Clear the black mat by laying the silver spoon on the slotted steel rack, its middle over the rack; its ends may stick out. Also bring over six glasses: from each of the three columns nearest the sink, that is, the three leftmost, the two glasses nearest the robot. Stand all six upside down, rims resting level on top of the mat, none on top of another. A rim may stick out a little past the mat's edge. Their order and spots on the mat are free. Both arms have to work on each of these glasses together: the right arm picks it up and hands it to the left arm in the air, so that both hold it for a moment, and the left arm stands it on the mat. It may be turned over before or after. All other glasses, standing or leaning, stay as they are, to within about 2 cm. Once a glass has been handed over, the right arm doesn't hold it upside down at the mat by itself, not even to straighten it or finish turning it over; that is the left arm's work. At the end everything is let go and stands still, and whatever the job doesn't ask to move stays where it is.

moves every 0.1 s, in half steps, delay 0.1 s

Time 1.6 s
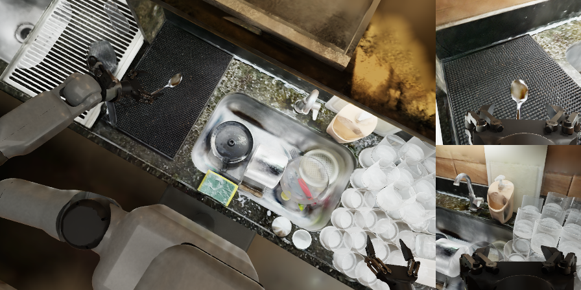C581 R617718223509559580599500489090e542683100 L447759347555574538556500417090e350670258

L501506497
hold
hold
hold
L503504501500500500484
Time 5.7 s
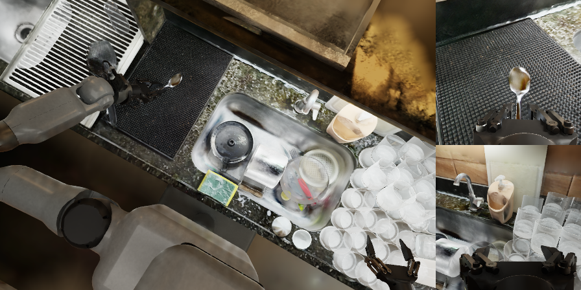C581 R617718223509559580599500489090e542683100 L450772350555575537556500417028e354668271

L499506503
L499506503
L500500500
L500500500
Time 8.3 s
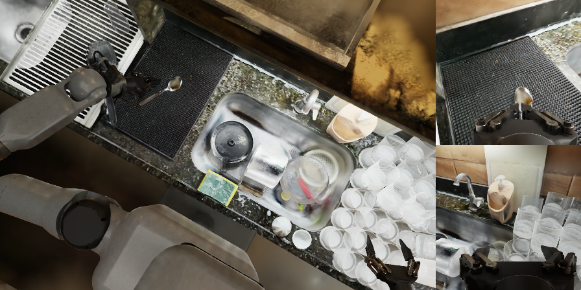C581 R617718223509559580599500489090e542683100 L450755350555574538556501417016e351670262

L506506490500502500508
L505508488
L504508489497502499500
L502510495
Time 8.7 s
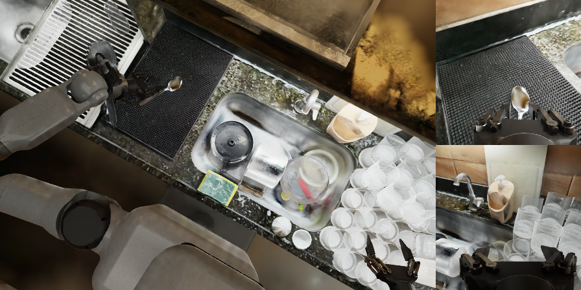C581 R617718223509559580599500489090e542683100 L451756348556574537555500416033e351670263

L499510498
L501512497
L499512498
L500514500
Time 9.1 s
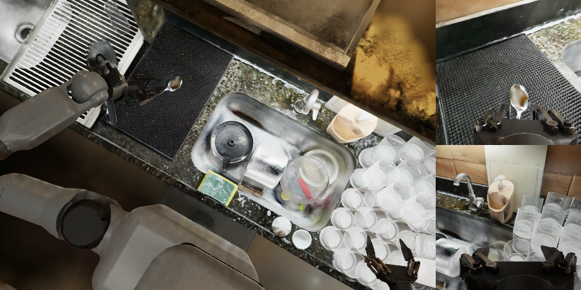C581 R617718223509559580599500489090e542683100 L451758348556574536555500416033e351669263

L500514500
L499512498
L499510498
L500510500
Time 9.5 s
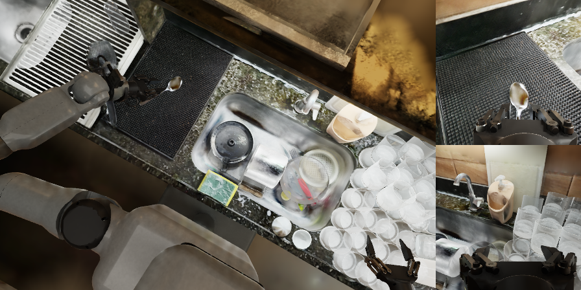C581 R617718223509559580599500489090e542683100 L451760348556574536555500416033e351669264

L502512499
L500512500
L499512498
L499512498
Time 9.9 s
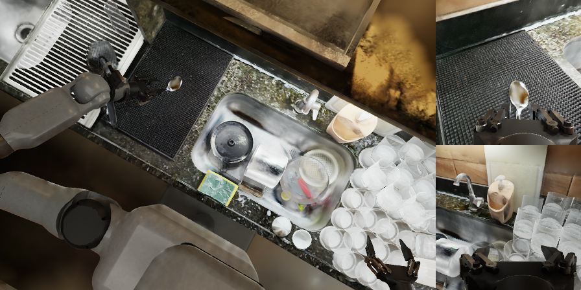C581 R617718223509559580599500489090e542683100 L451761348556574536555500416033e352669265

L499514498
L500512500
L500510500
L502510499
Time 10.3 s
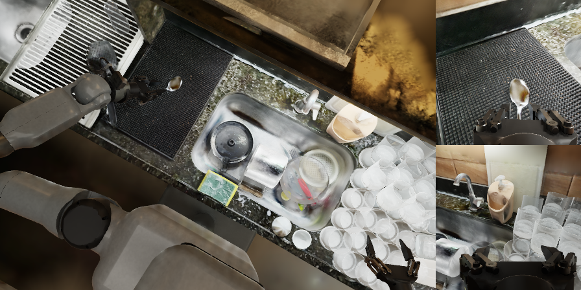C581 R617718223509559580599500489090e542683100 L451763348556574536555500416033e352669266

L499512498
L499512498
L500512500
L502512499
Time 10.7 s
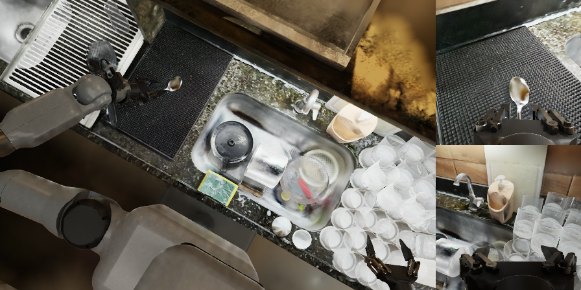C581 R617718223509559580599500489090e542683100 L451765348556574536555500416033e352669267

L499512498
L499514498
L500510500
L499510498
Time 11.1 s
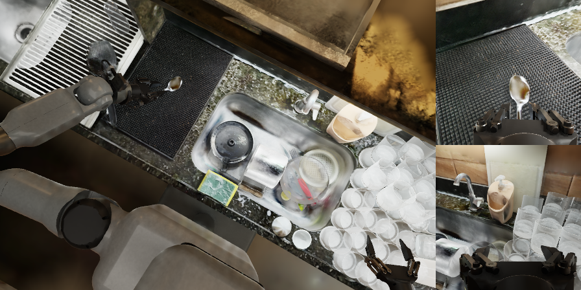C581 R617718223509559580599500489090e542683100 L451767348556574536555500416033e353669268

L500510500
L499514498
L500512500
L499514498
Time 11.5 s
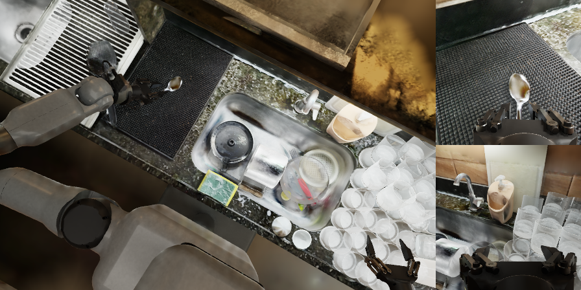C581 R617718223509559580599500489090e542683100 L451769348556574536555500416033e353669269

L500512500
L499514498
L499510498
L499508498
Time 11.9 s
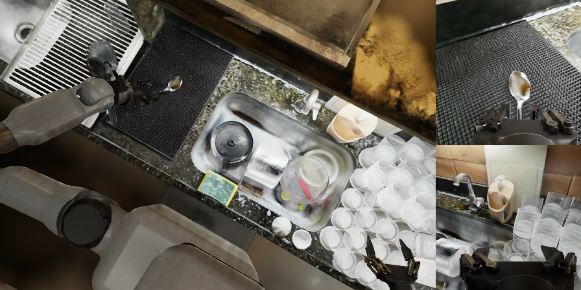C581 R617718223509559580599500489090e542683100 L451771348556574536555500416033e354669270

L500506500
L500508500
L499508498
L499508498
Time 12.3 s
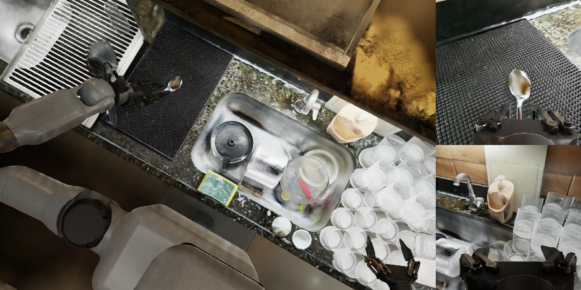C581 R617718223509559580599500489090e542683100 L451771348556574536555500416033e354668271

L500508500
L502508499
L500508500
L499508498
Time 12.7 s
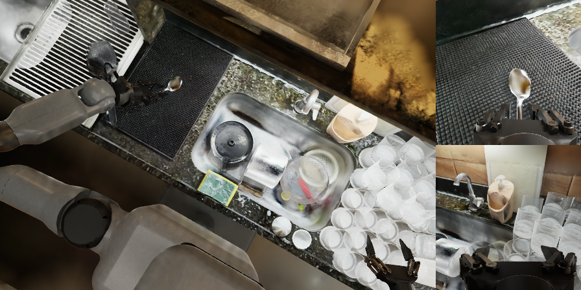C581 R617718223509559580599500489090e542683100 L451772348556574536555500416033e354668271

L500500500
hold
hold
hold
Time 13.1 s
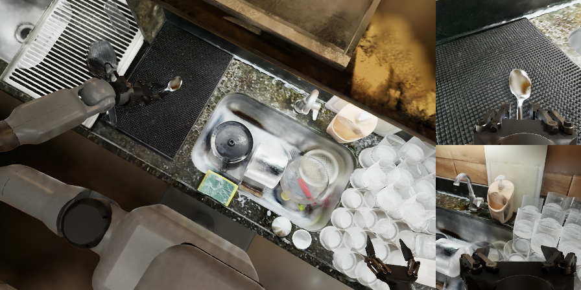C581 R617718223509559580599500489090e542683100 L451772348556574536555500416033e354668271

L500500500500500500467
L500500500502500499467
L500500500502500499479
L500502500500500500490
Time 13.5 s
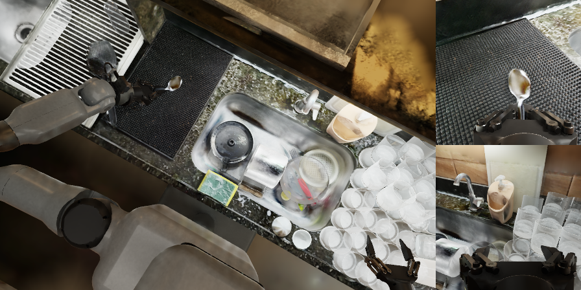C581 R617718223509559580599500489090e542683100 L451772348556574536555500416011e354668271

L500502500500500500490
L500500500500500500490
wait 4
L500490500
L500480500
L503456501
L504438504
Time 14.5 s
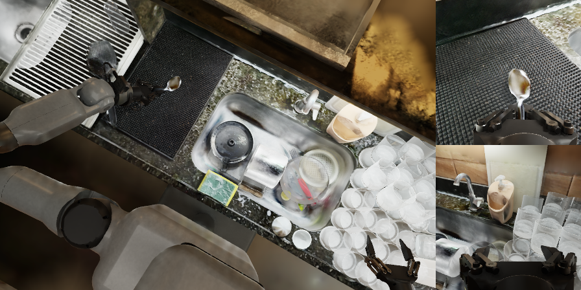C581 R617718223509559580599500489090e542683100 L450769347556575536555499416011e353669269

L505420506
L504412504
L507440505
L506476504
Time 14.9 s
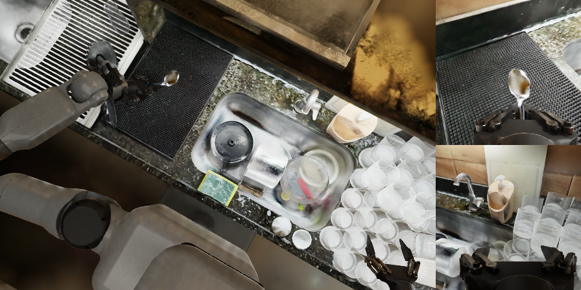C581 R617718223509559580599500489090e542683100 L451757348556575536555499416011e351670263

L502496499
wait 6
L462502519500490500490e495500485
L362510556497464499490e484500441
L230520582497432499490e477498391
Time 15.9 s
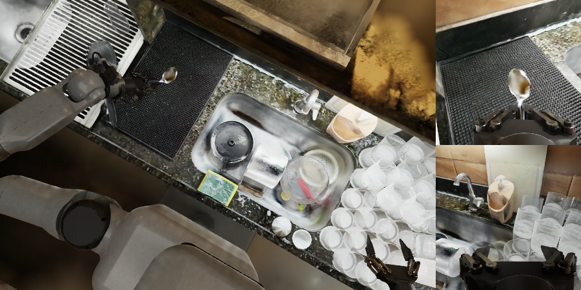C581 R617718223509559580599500489090e542683100 L445755350554574539559499420011e350670259

L296516553498450501490e485498420
L250512527499444503490e491494411
L172498501500426500490e495488379
L233508491498442505490e497490410
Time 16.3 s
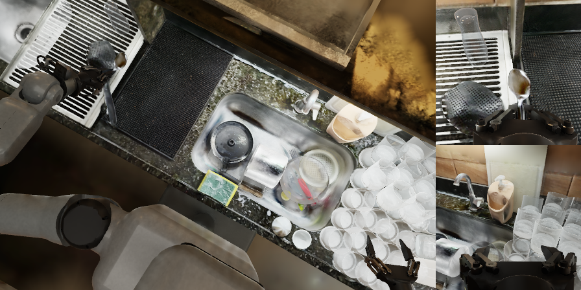C581 R617718223509559580599500489090e542683100 L383757360529574560591498459011e347669239

L296496468500458504490e504490433
L345486468503466501490e506492445
L378498472502474504490e504492460
L478500496
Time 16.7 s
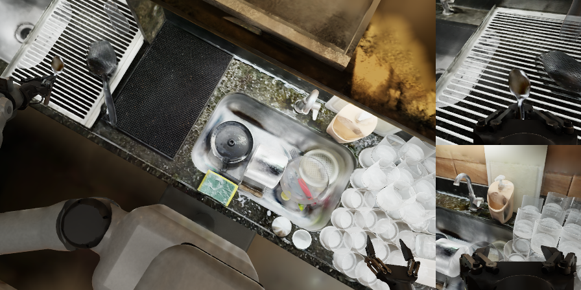C581 R617718223509559580599500489090e542683100 L351756354512574566598500482011e347667224

L504500503
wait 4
R501502497497500499500e500496500
R501506493494498496500e503482496
R501510484487496491500e504460496
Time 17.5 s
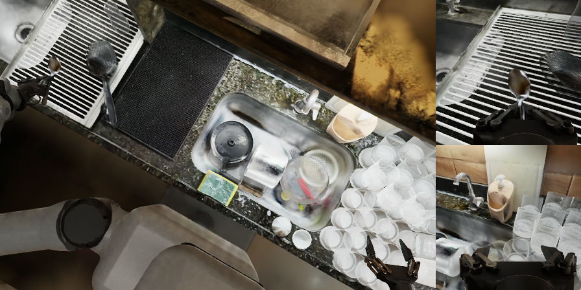C581 R617719222509560579599499489090e542680100 L352756354512574566598500482011e348667224

R502514477479492488500e508440494
R499518471472490485500e513422496
R498522470467486483500e518408500
R493526468462482483500e523396506
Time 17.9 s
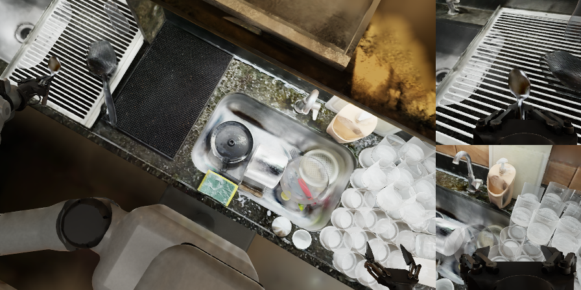C581 R617722216512572568599487497090e544667100 L352756354512574566598500482011e348667224

R491528469460476482500e530388514
R486532471457472481500e535384525
R481534476456468484500e540384536
R477538480457464486500e547386546
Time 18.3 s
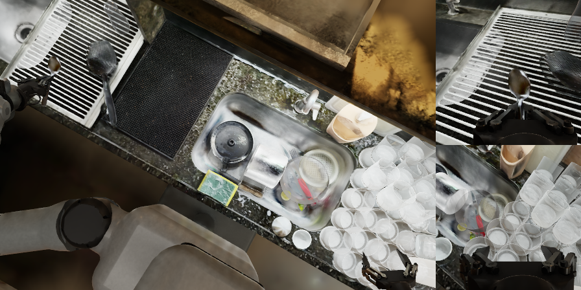C581 R616727211512587548595476521090e551646104 L352756354512574566598500482011e347667224

R471542483458462488500e550392555
R463544485460460491500e552402563
R458546488462458495500e556414571
R456548488465458497500e557426574
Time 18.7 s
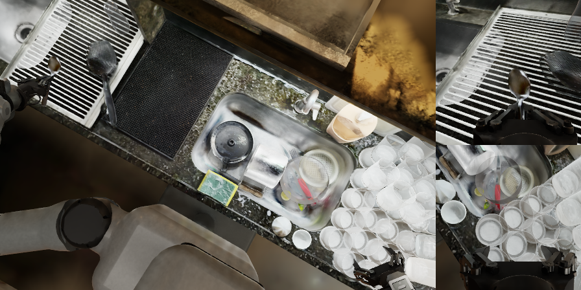C581 R611734208510596528585477548090e559629113 L352756354512574566598500482011e347667224

R452550488470460502500e557438574
R452548488473462505500e554450571
R452544488476466505500e549462567
R456538488480470505500e543474559
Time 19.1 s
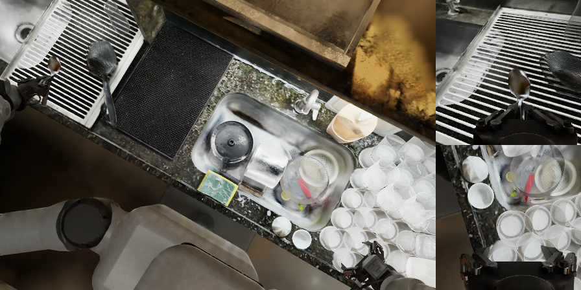C581 R603742206504599510568490573090e569617127 L352756354512574566598500482011e347667224

R462532490485476505500e536482549
R471524492488484504500e528488538
R480514496493490504500e518494522
R490506498496494502500e507498510
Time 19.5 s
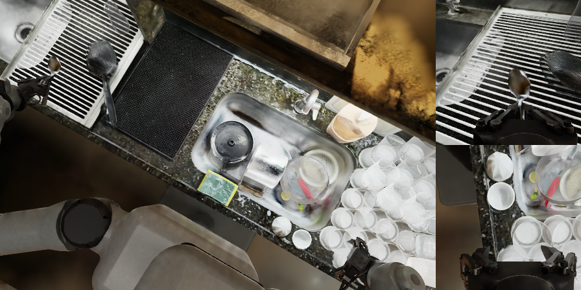C581 R596748204500600500556500583090e576613135 L352756354512574566598500482011e347667224

hold
hold
hold
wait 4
R501512502500500500460 L500512500
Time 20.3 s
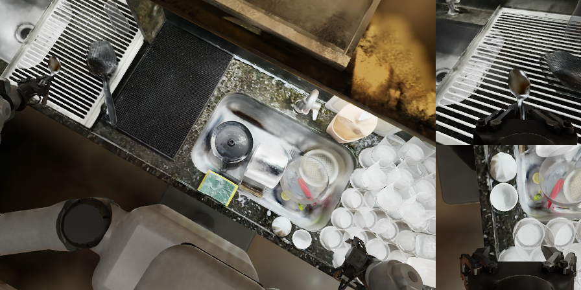C581 R595748204500600500555500583090e577613136 L352756354512574566598500482011e347667224

R503524501500500500460 L500522500
R503524501500502500460 L499522498
R503526496500502500473 L498520501
R502528499500500500485 L498524501
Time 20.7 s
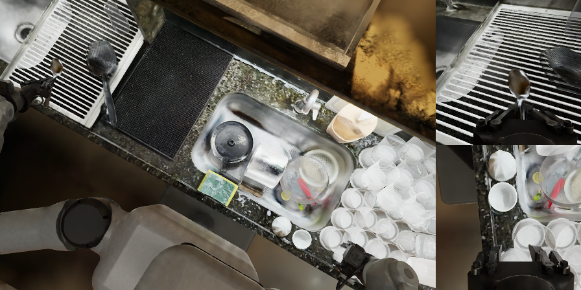C581 R596752205500600500555500584045e580615137 L352760354512574566598500481011e347668225

R500524496498502501494 L498520501
R501526497 L498522501
R501530497 L497524504
R499526498 L498522501
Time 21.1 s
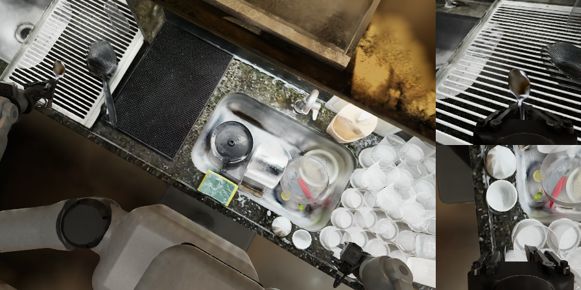C581 R596757205501600500555500583035e583618139 L352765354512574566598500481011e347669227

R499524498 L498520501
R503528496 L498524501
R500526496 L498520501
R500516496 L496512502
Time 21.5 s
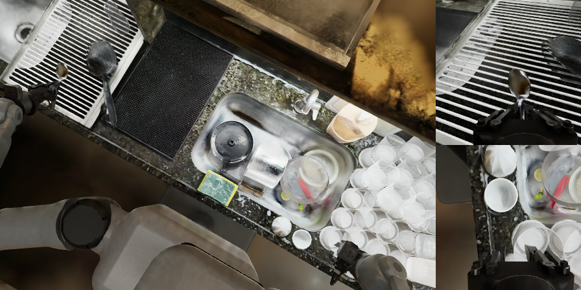C581 R596762205500600500555500583035e587621140 L352769354512574566598500481011e347670229

R502510499 L499506503
R504508498 L499506503
R504506498 L498504501
R503504496500500500465 L497502499500500500520
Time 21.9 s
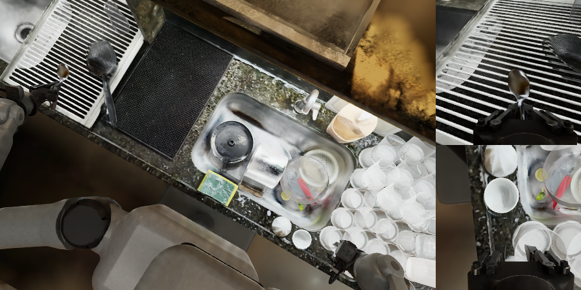C581 R595764205500600500555500583035e588622141 L352771354512574566598500481011e347670229

R503502496500500500465 L497502499500500500520
R503502496500502500477 L498500501500500500516
R504500498 L500500500500500500505
R504500498
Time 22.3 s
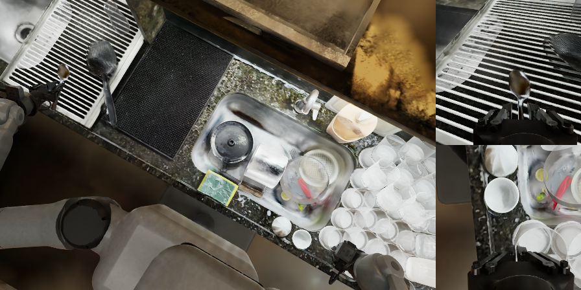C581 R595764205500600500555500584005e588622141 L352771354512574566598500481029e347670229

R504502498
hold
R501474497 L500484500
R501446497 L500470500
R504410507 L508438498501502497540
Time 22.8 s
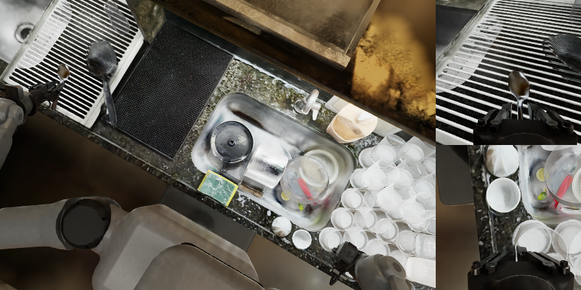C581 R594760203498600499556502583005e584619139 L352768354512574566598500481029e347669228

R504392513504500500497 L517416494501506497540
R494402523506500504497 L546414484505516493540
R488418529508504507497 L576426473507526487530
R473430540511504513497 L587436463505530484518
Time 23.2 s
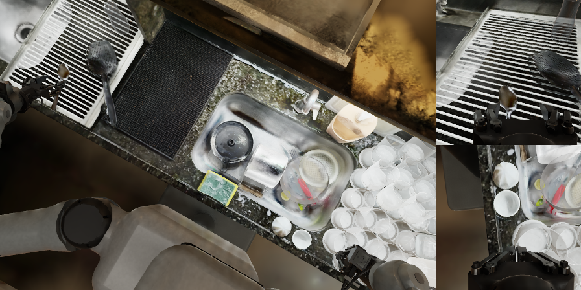C581 R592744206494600500557503582005e575612135 L359754352521572565596496473076e348666222

R467432546511506517497 L588438467507530483508
R460434549512506519497 L586440466508528485500
R461434551512504519497 L587440463506528486500
R457436548513504521497 L589438464506530486500e507514474
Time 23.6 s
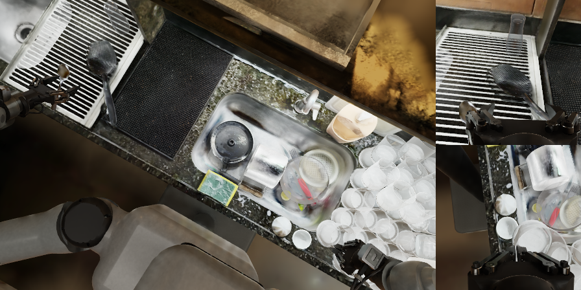C581 R583731213480598507560507580005e571613132 L378742344544565562587486453089e349664216

R456436551513506521497 L588438465508530485500e504522478
R454436550513506521497 L589436469509528482500
R455434549513504521497 L588438467508528485500
R454434547513504521497e498498501 L590436466508530485500
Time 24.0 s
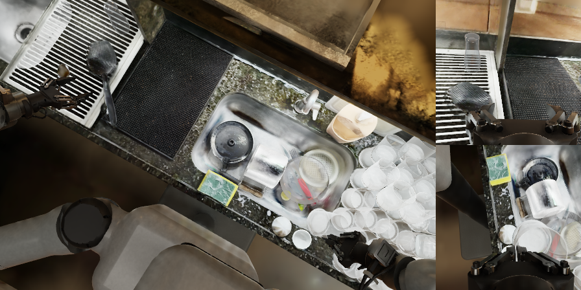C581 R573719222465592515562511577005e571615130 L396730336563557553573479435089e350666212

R453436548513506521497e497494504 L589436464507530483500
R454438543510506520497 L588438467507530483500e499520507
R453438544509506522497 L590438466508530485500e497522513
R451436545512504523497 L590438466508530485500
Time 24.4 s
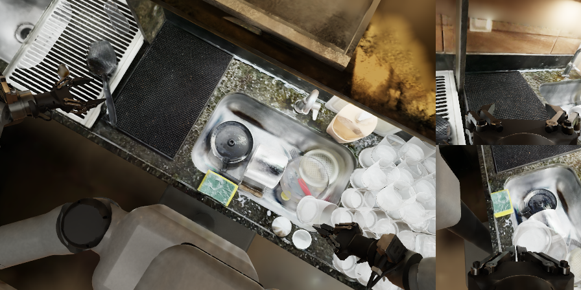C581 R563706231451584524564516575005e572615130 L414717328580546539554475420089e350668213

R451436545511504521497 L592438465507530483500
R451436545511504521497e506502504 L592438465509530482500
R449436546513504522497e506502504 L591438463509530482500
R450438543511506521497 L590438461508530485500
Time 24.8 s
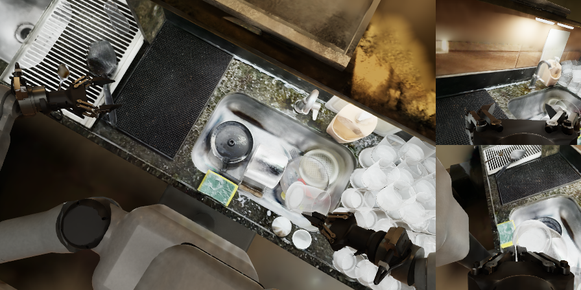C581 R551692242438571533564522574005e575617130 L435703320593532521529474408089e348671220

R450438543511506521497 L590436461508530485500
R447438542511504521497 L590436461507532483500
R447436542512504523497 L590438461507532483500
R446436543512504523497 L588440462507530483500
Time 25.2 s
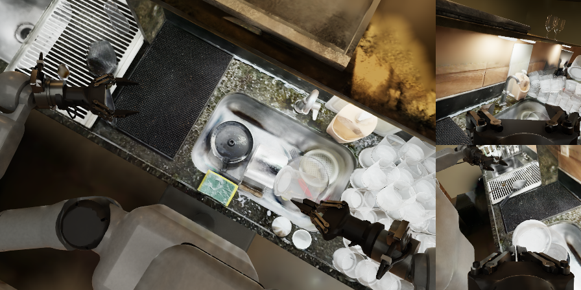C581 R541679250429557541564527572005e577619131 L453690312598520501506477403089e347673231

R445438541512504523497 L589440460507530483500
R444438539509504522497 L589442460508530485500
R446438539509504522497e507492514 L588442462508530485500
R446436539512504523497e505490515 L588440462507530483500
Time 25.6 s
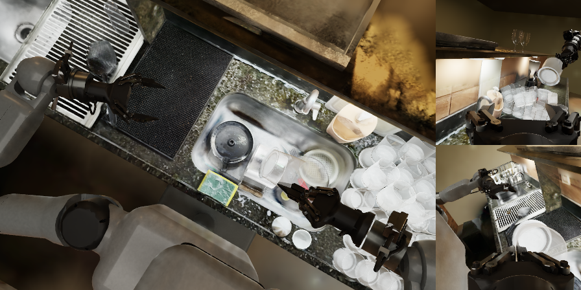C581 R532668258424544548563532571005e580621132 L469679305598510483485482403089e348673245

R446440539511504521497 L588442462507530483500
R446440539511504521497 L588442460505530484500
R443438538510504524497 L587442463505530484500
R443438538510504524497 L586442466508530485500
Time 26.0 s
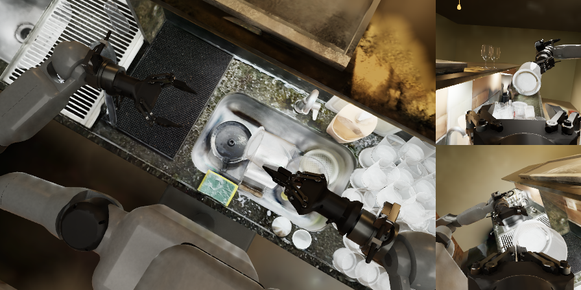C581 R522656267420527554560537570005e583621135 L487667297592499461462490408089e353671267

R443438538511502521497 L586442466508530485500
R453448530509502518497 L572450473504524487500
R460458522508502516497 L557460480504518489500
R476478510504500509497 L530478492504508494500
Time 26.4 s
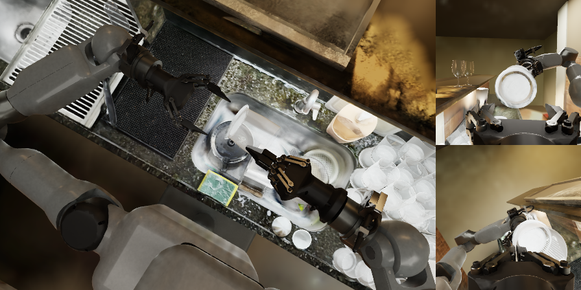C581 R513645275420512558557542571005e586620140 L503656290582493444443498418089e364666288

R489492501 L511492499
R497494499 L502498504
R497494499 L502498504
R497492499
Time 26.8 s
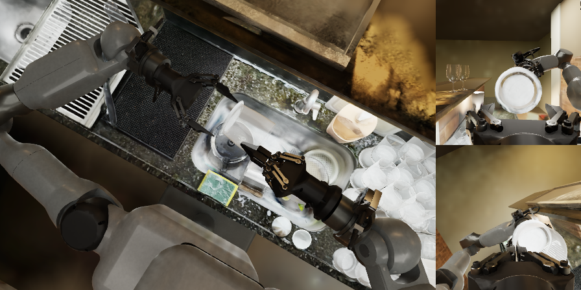C581 R511644276419509558556542571005e587620142 L506654289581492442442500419089e367665292

R497492499
R497494499
R500496500
hold
hold
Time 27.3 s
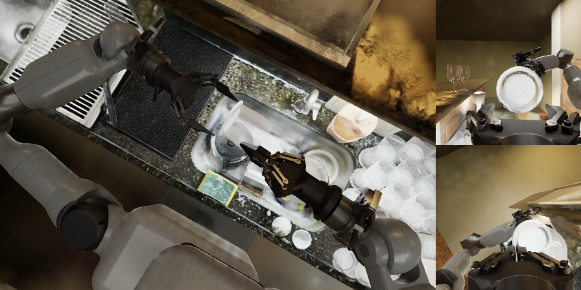C581 R511643276419509558556542571005e587620142 L506654289581492442442500419089e367665292

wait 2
L508492494
L518482487
L526474476
L529470472
L526474476
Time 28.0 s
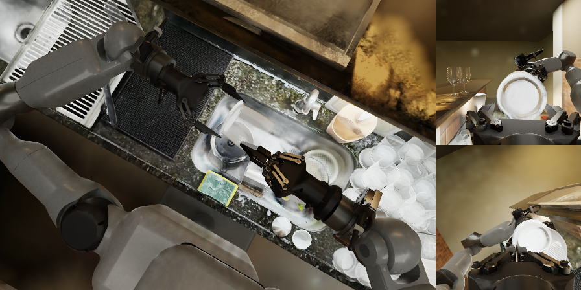C581 R511643276419509558556542571005e587620142 L510650287581492443442500418089e369664294

L521480478
L510490488498502501460
L501496493500502500460
L499500498500500500460
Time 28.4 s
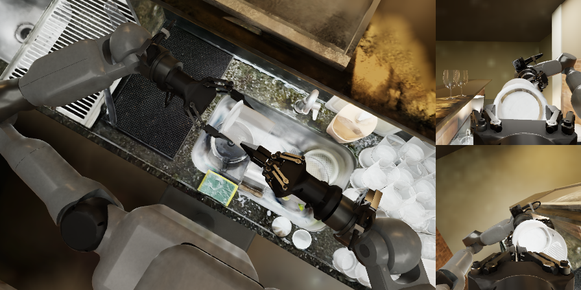C581 R511643276419509558556542571005e587620142 L514647284581491442442500419078e371663296

L499500498500500500460
L499500498500500500460
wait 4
R500500500500500500531
R500500500500500500531
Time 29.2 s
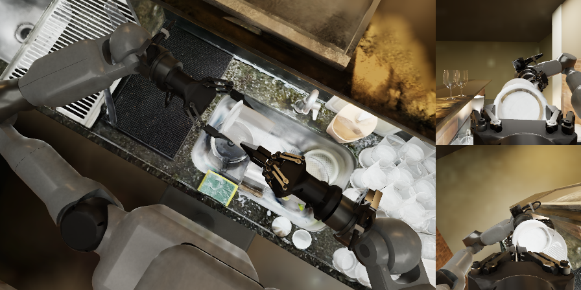C581 R511643276419509558556542572007e587620142 L514647284581492442442500419078e371663296

R500502500500500500524
R500502500499500498507
hold
hold
